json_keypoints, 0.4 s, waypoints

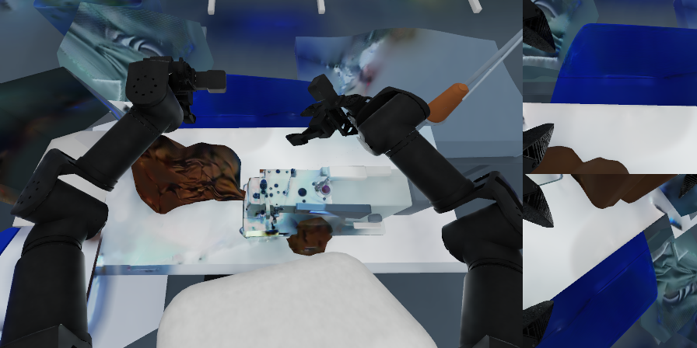R 599 -75 153, 33 57 -75, 86 -50 0, 91. L 652 239 185, 34 0 -94, -94 -3 -34, 87. Camera 158 13 867, 36 1 -93, 3 -100 0
{"right": {"points": [559.4, -143.1, 243.7, 551.4, -47.2, 153.1, 647.3, -103.0, 153.5]}, "left": {"points": [611.1, 239.4, 298.0, 601.4, 237.4, 167.0, 702.1, 240.8, 203.3]}}

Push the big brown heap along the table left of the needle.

{"right": {"points": [559.3, -143.3, 243.6, 551.4, -47.5, 153.0, 647.0, -103.2, 153.3]}, "left": {"points": [614.3, 238.3, 206.4, 597.9, 237.9, 75.8, 701.2, 241.4, 107.6]}}
